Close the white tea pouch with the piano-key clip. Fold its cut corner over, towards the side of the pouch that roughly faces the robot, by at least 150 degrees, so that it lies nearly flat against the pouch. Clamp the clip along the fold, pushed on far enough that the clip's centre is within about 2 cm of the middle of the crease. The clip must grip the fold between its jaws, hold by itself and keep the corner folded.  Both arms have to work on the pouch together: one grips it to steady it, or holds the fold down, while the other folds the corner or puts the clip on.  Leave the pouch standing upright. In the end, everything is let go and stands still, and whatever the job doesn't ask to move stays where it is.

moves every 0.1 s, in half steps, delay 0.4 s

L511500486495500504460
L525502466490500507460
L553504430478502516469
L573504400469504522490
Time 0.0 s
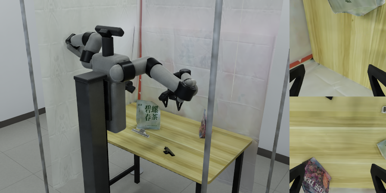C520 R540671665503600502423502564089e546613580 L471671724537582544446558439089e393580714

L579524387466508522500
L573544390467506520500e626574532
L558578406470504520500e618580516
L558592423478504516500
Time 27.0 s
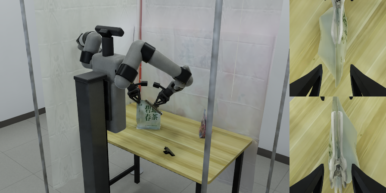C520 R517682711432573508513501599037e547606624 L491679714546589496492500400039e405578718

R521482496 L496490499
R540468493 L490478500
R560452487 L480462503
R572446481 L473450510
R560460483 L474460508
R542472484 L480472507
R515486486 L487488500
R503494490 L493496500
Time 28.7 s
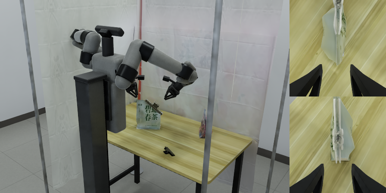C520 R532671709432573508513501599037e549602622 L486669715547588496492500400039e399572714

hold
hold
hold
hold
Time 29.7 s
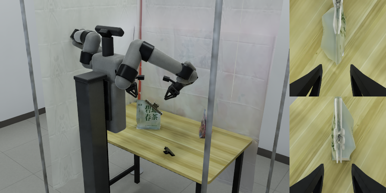C520 R532671709432573508513501599037e549602622 L486669715547588496492500400039e399572714

done
